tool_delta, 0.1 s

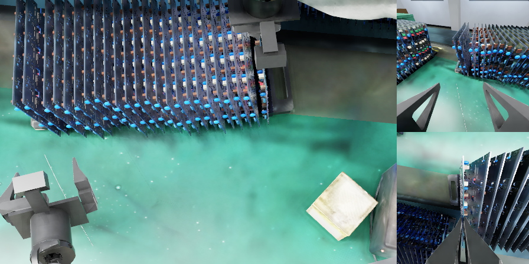R 100 797 446, 6 100 0, -99 6 -8, 4. L -240 853 224, -23 37 90, 97 0 25, 89. Camera 984, 0 95 32, 100 0 0

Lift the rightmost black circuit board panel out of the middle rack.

R500492499500500500499 L500500500
